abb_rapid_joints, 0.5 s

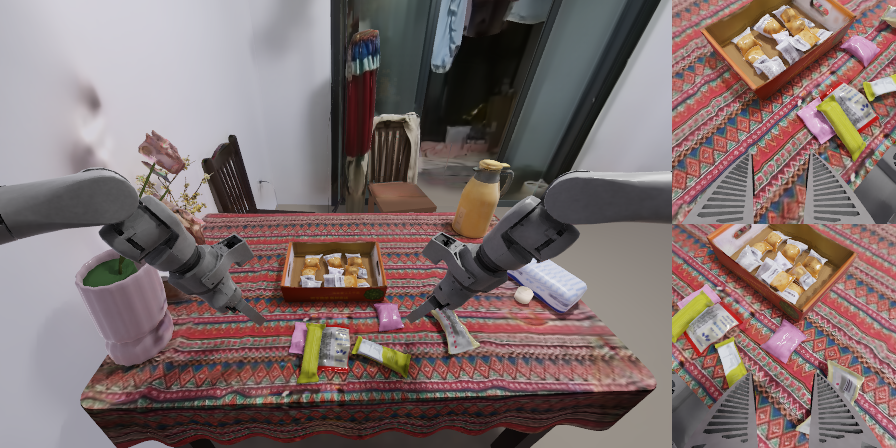R joints 59 -72 -126 -124 98 -48 -14, 474 -192 132, 28 25 -92, 66 -75 0, 78. L joints -27 80 86 -125 -94 63 12, 466 225 130, 27 -23 -94, -65 -76 0, 70. Base. Camera 49 23 677, 82 -1 -57, -1 -100 0
T_ROB_R: MoveAbsJ [58.5,-72.2,-125.8,-124.1,97.8,-48.3,-13.8], vmax, fine, tool0;
T_ROB_R: g_MoveTo 77.8;
T_ROB_L: MoveAbsJ [-26.9,79.7,86.1,-125.4,-94.0,62.8,12.0], vmax, fine, tool0;
T_ROB_L: g_MoveTo 70.4;
Set_base [0.0,0.0,0.0];

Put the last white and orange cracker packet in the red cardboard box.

T_ROB_R: MoveAbsJ [59.0,-73.2,-125.9,-124.4,96.7,-49.2,-12.4], vmax, fine, tool0;
T_ROB_R: g_MoveTo 78.1;
T_ROB_L: g_MoveTo 71.4;
